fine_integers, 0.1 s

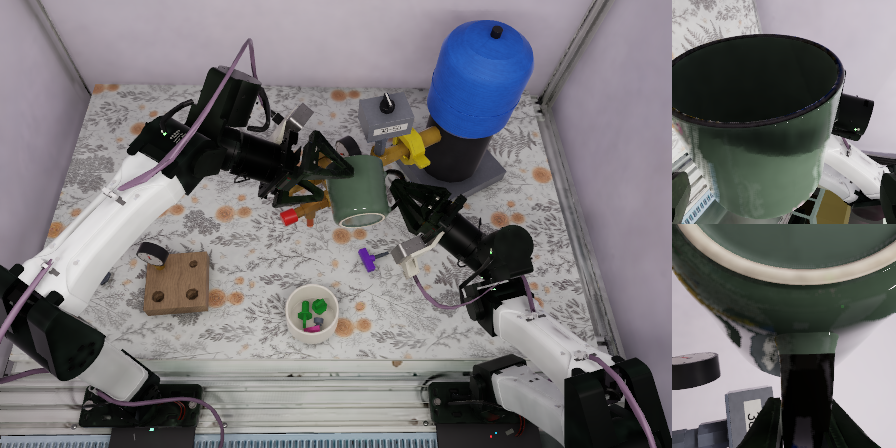R 272 -127 303, 58 77 24, -20 -15 97, 14. L 251 -16 349, -3 -90 -44, -16 -43 89, 92. Camera -161 4 956, 49 -4 -87, -1 -100 4
27179,-12711,30302,4749,15864,19873,1423,25115,-1603,34903,20174,-1824,733,9204

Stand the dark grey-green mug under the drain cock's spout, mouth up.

27206,-12738,30305,4747,15861,19862,0,25620,-2723,33340,20408,-1709,468,9314
